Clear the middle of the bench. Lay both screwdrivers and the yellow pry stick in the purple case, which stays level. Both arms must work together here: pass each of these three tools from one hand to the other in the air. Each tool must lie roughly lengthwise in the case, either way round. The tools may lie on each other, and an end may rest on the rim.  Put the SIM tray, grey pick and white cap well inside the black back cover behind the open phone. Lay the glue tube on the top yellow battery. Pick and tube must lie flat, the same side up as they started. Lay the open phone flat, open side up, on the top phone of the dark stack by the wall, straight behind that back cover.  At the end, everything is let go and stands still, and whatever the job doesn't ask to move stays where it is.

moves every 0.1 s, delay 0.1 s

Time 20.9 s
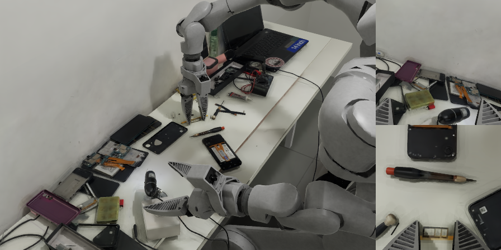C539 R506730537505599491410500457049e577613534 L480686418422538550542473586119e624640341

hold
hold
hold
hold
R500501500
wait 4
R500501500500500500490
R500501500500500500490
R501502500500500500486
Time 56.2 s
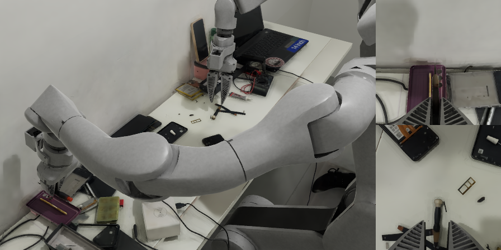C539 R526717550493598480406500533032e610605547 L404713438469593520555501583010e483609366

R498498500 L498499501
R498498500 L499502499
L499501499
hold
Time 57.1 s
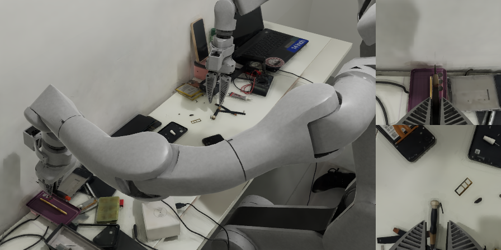C539 R523722549491598481407499537023e609606546 L403714438468593520555500584010e483610366

R504522493 L502520499500499500500
R502513496 L502517500
R500509497 L502514500
R500505498 L502511500
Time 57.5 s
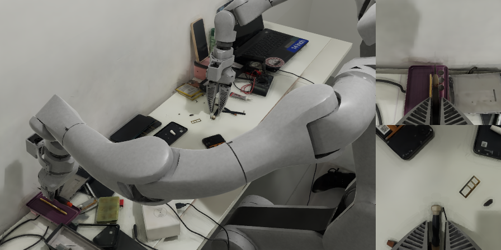C539 R524728547492598481408500538023e608609546 L403720438468593520554501584010e483612367

R500502498 L502509500
R500501498500501500494 L502506500500500500509e499496501
R500501498500501500494 L501503499500500500509e499494500
R500500499500501500487 L497494502501500500507
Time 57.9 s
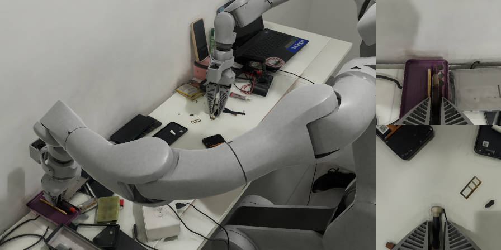C539 R524729547492598481408500538017e608610546 L404723437468593519554501584017e483612368

R500500500500501500490 L499497502
R500496500 L502493501
R500491500 L502486499
R500480500 L502463499
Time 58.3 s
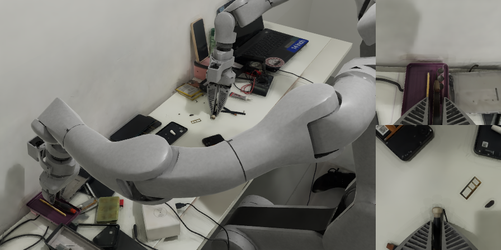C539 R524727547492598481408500539011e608608546 L404720438469593520554500584017e483610367

R500471500500500499504 L503446498
R499479501 L500461498
R499492501e503501500 L499486498
Re503504500
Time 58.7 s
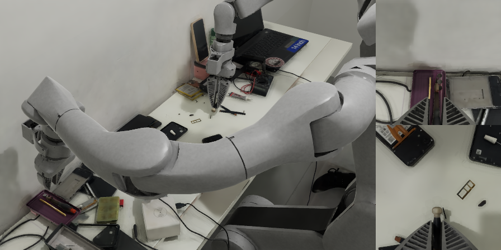C539 R524719547492598481408500539011e609606546 L404706438468593520554500584017e483606365

R503502499
R502502500
R501501500
hold
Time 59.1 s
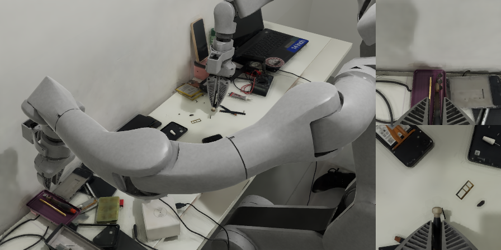C539 R524720547492598481408500539011e610607547 L404706438468593520554500584017e483605364

hold
hold
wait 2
R494497493496506499500 L510496506503500499523
R487494486493513498500 L520493512506500498523
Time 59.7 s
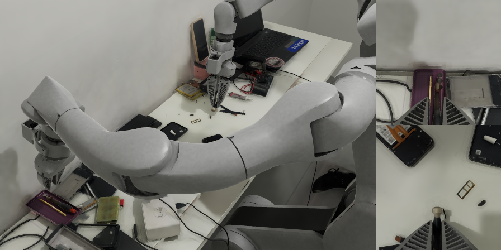C539 R523719546492597479409502541011e608607546 L407706439470593522554498584027e483605362

R480492480490520497500 L529491516509500497513
R477491476488525496500 L536490519510500495500
R475490475487527495500 L539490520511499495500
R475491475487526495500 L539490521511499495500
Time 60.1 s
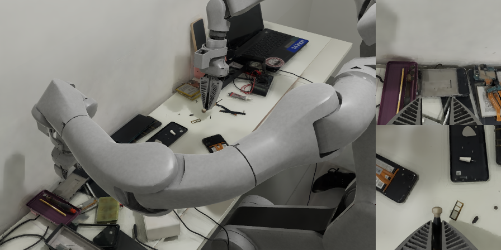C539 R514715536488593466428515567011e603609545 L421700448475590535554483582039e486606354

R475491475487526496500 L540492521510499495500
R476491475487526495500 L539493522510499494500
R477491476487527495500 L539493523510499494500
R476492476487527495500e493516496 L539493524511499494500
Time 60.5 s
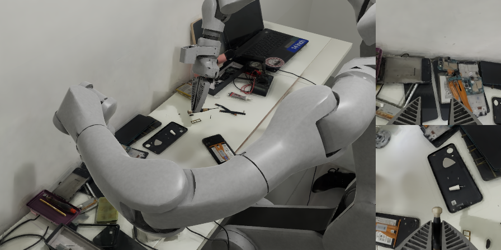C539 R502709525477586455458533584011e598612544 L437696458482586548552466578039e490607347

R478492476486526495500e495519496 L540494525511500494500
R481496475486526494500 L540496525510500494500
R484498480488523494500 L535497523508499494500
R486497483490519495500 L529497520507499495500e505512495
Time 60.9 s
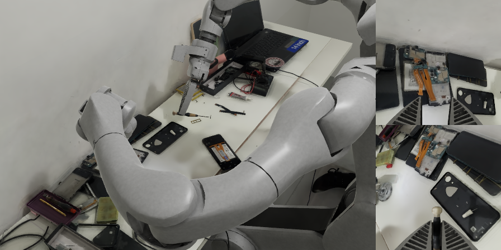C539 R492704514465579449491551585011e596617543 L453693469489579560549451573039e493608342

R486497485491518496500 L526497519507499495500e505514495
R485496485491518497500 L532506517506500494500
R486496485492517497500 L531503519507500495500
R484495486492518497500 L527499520507500495500
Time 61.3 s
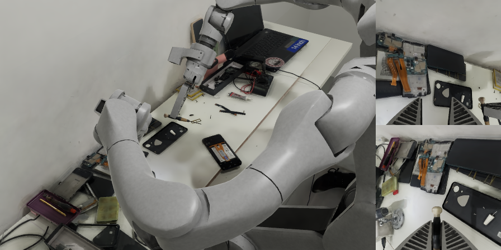C539 R485702507456574449515562577011e599621543 L464691477494573568546442567039e494612341

R482493485491519497500 L531499523508499494500
R480493485490520497500 L537497528509499493500
R484495488493516498500e512512499 L534503526507500495500e502525503
R490499492495511498500e509511499 L526509523505500497500e502529506
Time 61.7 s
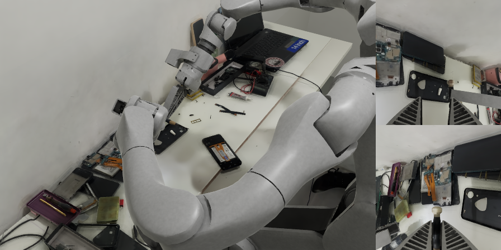C539 R477698500446569453535570563011e603624543 L476689487498565576541432560039e495617341

R497502495497506499500 L522520517502500497500
R499502500 L515519515
L508515513
R499500502 L504512510
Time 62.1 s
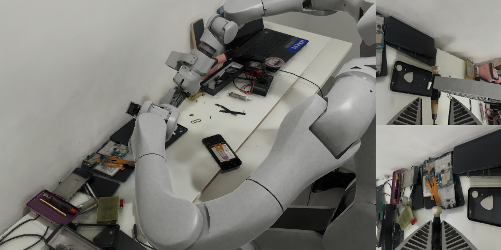C539 R477698498444569453538571559011e605626543 L483696493501564577540430559039e495625344

R499500502 L502509507
R499500502 L500507505
L499505503500499500468
L497503501500499500468
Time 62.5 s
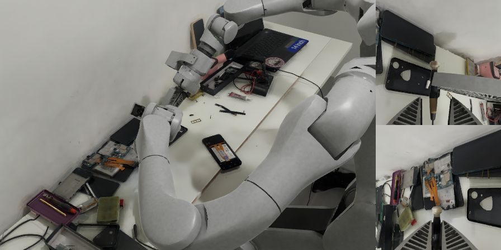C539 R477698499444569454538571559011e605626543 L485698495501564577540429558022e494627346

L497502500500499500485
hold
hold
hold
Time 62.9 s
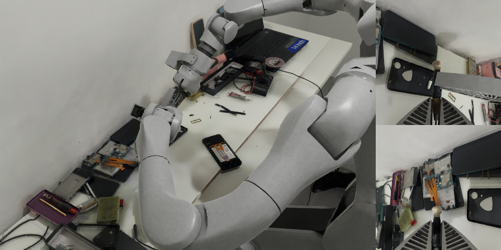C539 R477698499444569454538571559011e605626543 L484699495500564577539429559009e494628346

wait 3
R501500500499500500519
R501500500499500500519
R501500500500500499513
hold
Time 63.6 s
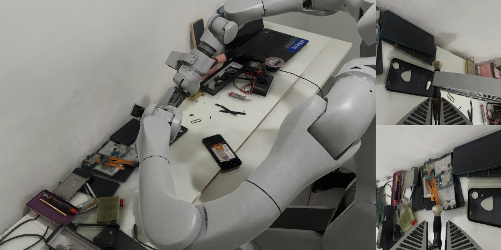C539 R477698499444569453539571558027e605626543 L484699495500564577539429559009e494628346

R502497503 L498502498
R504494504 L497503497
R513489513501500500524 L492507493499500501500
R521485519503500500524 L489509489
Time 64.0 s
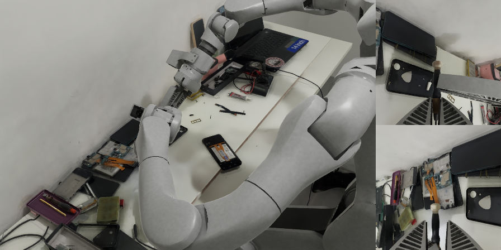C539 R479697501445569453539571559037e607625543 L482699494500564577539429559009e494627346

R524492526506501499514 L482507483496500502500
R524500528508501499500 L476503478493500503500
R524506529509501498500 L473498478493500504500
R516504519505500498500 L482497486496500503500
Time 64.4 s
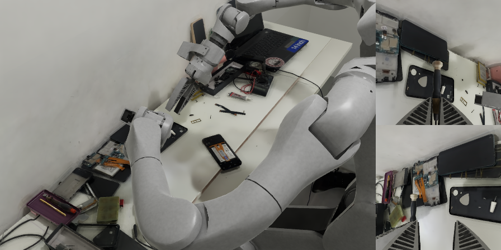C539 R489696511445574461541564565050e615622545 L474701487497569572542435563009e494624344

R516505519505500499500 L482498485496500503500
R521507525508501499500e518502499 L478498480494501504500
R526508527509501498500 L472497477493501504500e500495497
R520510516505501497500 L482497486496500503500e501500498
